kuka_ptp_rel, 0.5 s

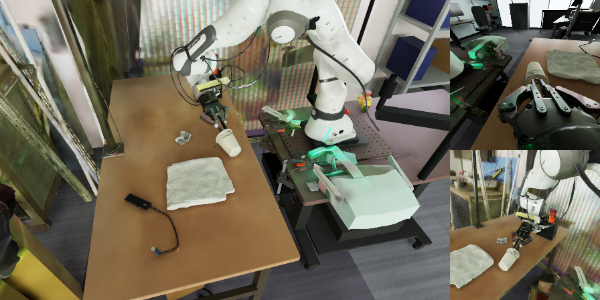R joints 16 41 -42 -112 59 78 16, 452 5 65, -30 83 -48, 94 33 -2, 16. Camera 599 866 764, -13 -72 -69, -98 18 0

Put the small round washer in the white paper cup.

PTP_REL {A1 1.66, A2 -0.42, A3 0.84, A4 -2.55, A5 1.46, A6 2.30, A7 -0.46}
GRIP(0.3)
